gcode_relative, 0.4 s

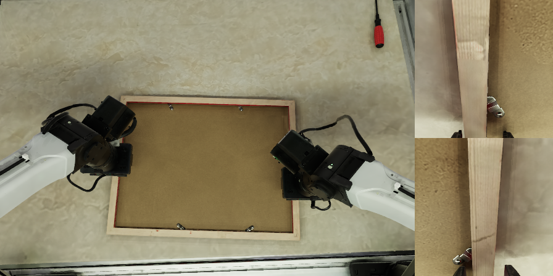R 206 -198 26, 1 0 -100, -4 -100 0, 33. L 271 216 28, 0 -1 -100, -6 -100 1, 32. Camera 141 9 758, 25 -1 -97, -4 -100 0

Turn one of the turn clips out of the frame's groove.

T1 G91 G1 X-0.5 Y-0.9 Z0.3 A0.0 B0.0 C0.0 S31.6
T2 G91 G1 X0.0 Y0.0 Z0.2 A0.0 B0.0 C0.0 S32.3
